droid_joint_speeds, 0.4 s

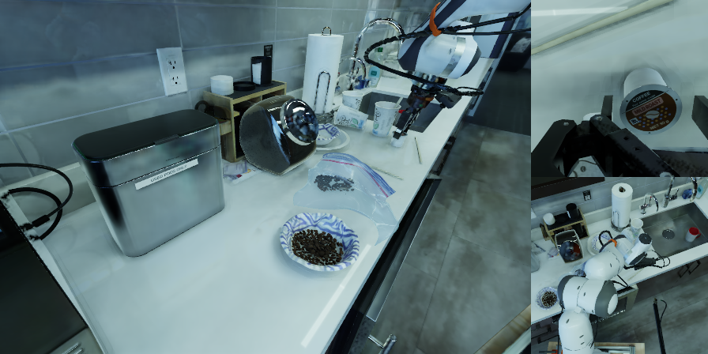R joints 2 32 -27 -106 32 138 -65, 619 -239 44, 15 7 -99, -35 94 2, 70. Camera 81 566 402, 75 -38 -54, -44 -90 1

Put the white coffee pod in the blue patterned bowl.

[0.00, 0.00, 0.00, 0.00, 0.00, 0.01, 0.00, 0.82]
